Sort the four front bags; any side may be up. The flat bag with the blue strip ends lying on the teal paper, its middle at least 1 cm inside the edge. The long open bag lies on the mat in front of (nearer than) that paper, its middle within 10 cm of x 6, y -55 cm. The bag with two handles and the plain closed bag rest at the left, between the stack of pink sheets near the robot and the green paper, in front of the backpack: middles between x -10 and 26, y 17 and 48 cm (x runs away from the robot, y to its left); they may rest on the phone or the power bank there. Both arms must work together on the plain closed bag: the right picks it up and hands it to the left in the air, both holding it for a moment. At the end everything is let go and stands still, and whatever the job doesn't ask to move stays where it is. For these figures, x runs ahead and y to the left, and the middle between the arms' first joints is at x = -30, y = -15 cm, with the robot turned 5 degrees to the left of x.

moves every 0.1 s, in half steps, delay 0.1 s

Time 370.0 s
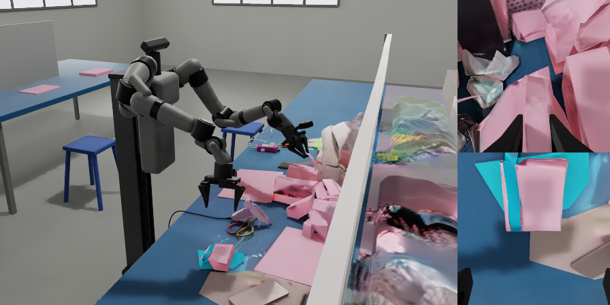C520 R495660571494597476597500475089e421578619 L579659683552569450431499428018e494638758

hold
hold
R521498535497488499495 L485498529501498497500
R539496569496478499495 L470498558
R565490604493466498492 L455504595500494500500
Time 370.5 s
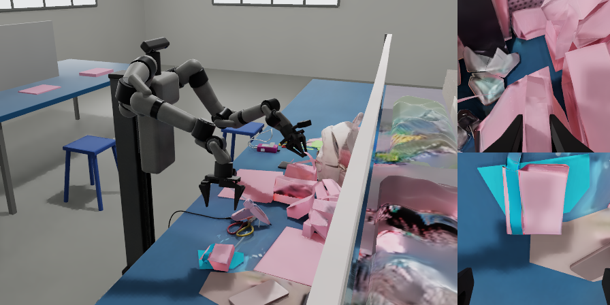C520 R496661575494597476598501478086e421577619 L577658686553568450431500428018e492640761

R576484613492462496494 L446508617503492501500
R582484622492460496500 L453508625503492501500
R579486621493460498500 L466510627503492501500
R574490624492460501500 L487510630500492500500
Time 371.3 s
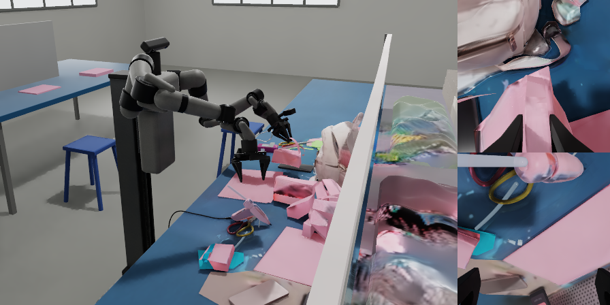C520 R524657622510594467596500529078e434578624 L570658736558569457440501420018e475646791

R576498630492456501500 L541510621501494502500
R576504630492456501500 L540510619501494502500e490456555
R578508623492458501500 L543508621500494500500e494456549
R580516622494458500500 L539508609500494500500
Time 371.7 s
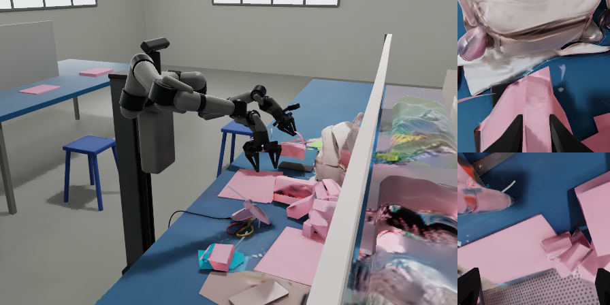C520 R538657646519592466583503555078e448581630 L579659760560569460444501417018e472639802

R580522624494460500500 L534510596501494502500
R574524612496464499500 L527518571
R564524602496466499500 L523522558
R550518576497474499500 L517534536499500498500
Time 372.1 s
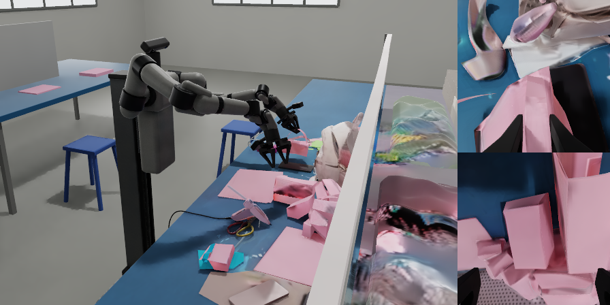C520 R552662667526590466567508573078e462587641 L585663778561569462447500415018e472633807

R539514561500480500500 L511546524
R523506534502488499500 L507548513
R510502516502494499500 L505546509
R505500507 L503526503
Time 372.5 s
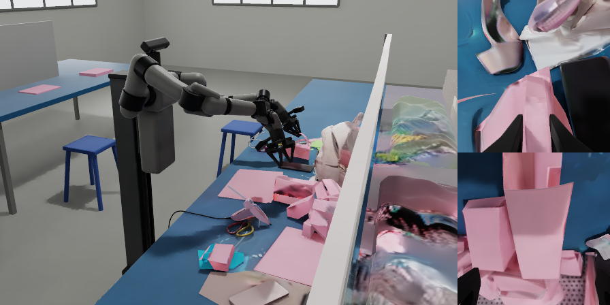C520 R558664676529590468560509580078e468590649 L587670784562569463448501415018e472633807

R504500505 L502508499
R503500503
R503500503
R503500503
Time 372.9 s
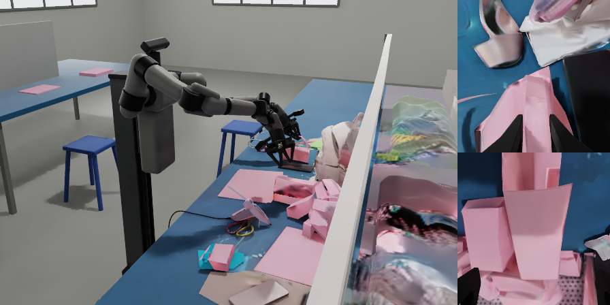C520 R558664676529590469559509580078e468590649 L587673784562569463448500415018e472634807

hold
hold
hold
hold
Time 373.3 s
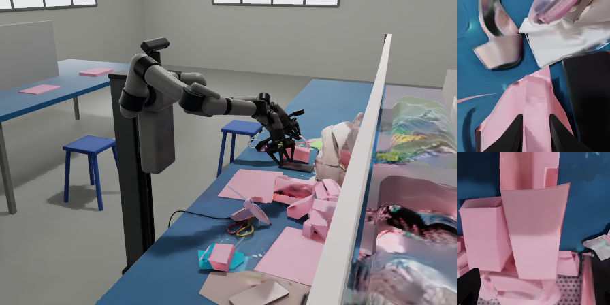C520 R558664676530590469559508581078e468591649 L587673784562569462447500415018e472634807

hold
R513520489500502500500 L500500500500500500527
R526538478 L500500500500500500527
R527554474500504500500 L500500500500500500518
R522556479 L500502500
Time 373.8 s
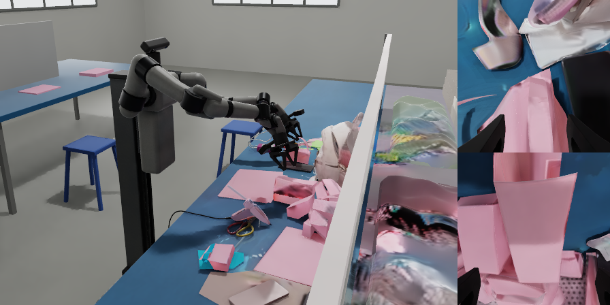C520 R562668672530590468560508580078e470593651 L587673784562569462447500415043e472634807

R519554487 L484484508
R517554488 L470468517
R514548491 L452452515
R511540494 L441452508
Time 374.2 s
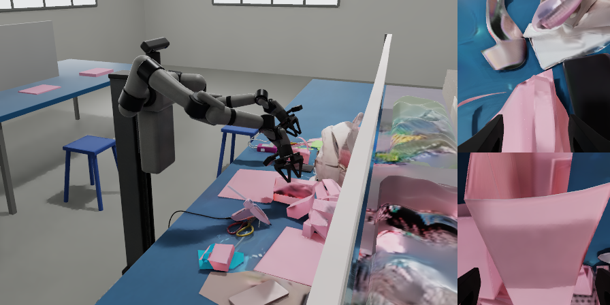C520 R566679668530590468560508579078e473599657 L585667786563568462448501415044e469634808

R505520502 L439458494
R501506504 L441462489
L452472485
L464478489
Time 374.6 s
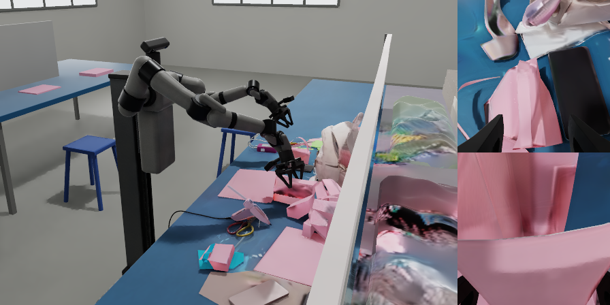C520 R567683667529590468560508579078e474601659 L575656787563568462448502415044e462635811

R501498504 L480494490
L489502493
L494506496
L494506494
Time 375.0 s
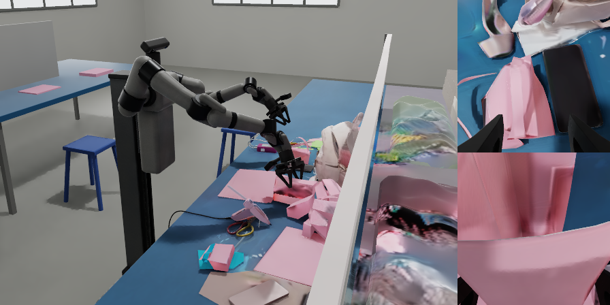C520 R567683668530590468560508579078e474601660 L572654786563568462448501415044e460636812

L494504494
L494504494
L497502497
hold
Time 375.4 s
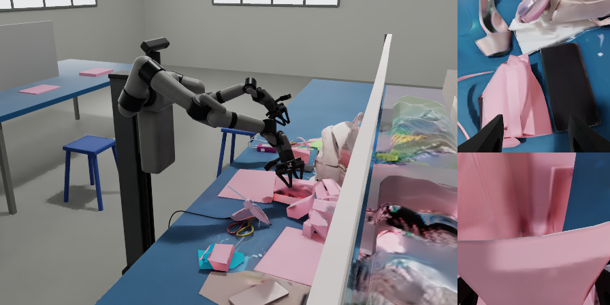C520 R567683668530590468560508579078e474601660 L571655786562569462447501415044e460636812

hold
R500500500500502500492
R500500500500502500492
R500500500500502500485
R499500498500502500485
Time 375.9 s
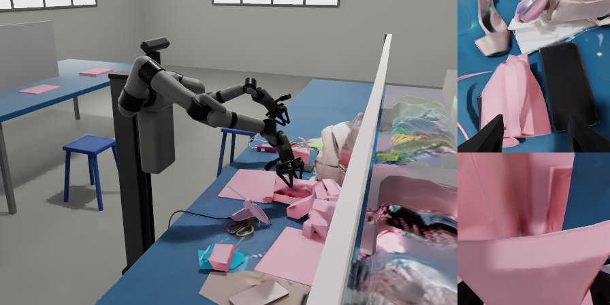C520 R567683668530590469560508579067e474601660 L571655785562569462447501415044e460636812

R499500498500502500485
R499500498500500500485
R501500497500500500485
R499500498500500500492
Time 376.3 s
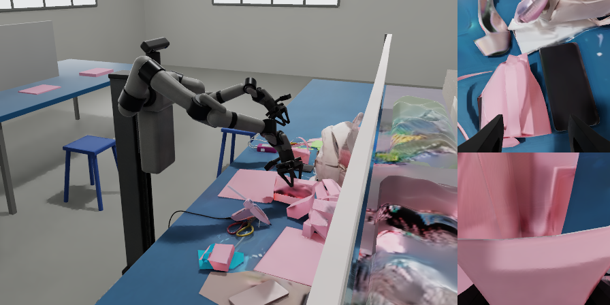C520 R567683668530590469560508579054e474601660 L571655785562569462447501415044e460636812

R498500501500500500492
R502494499495496493492
R504488499493494487490
R502486495493492486490
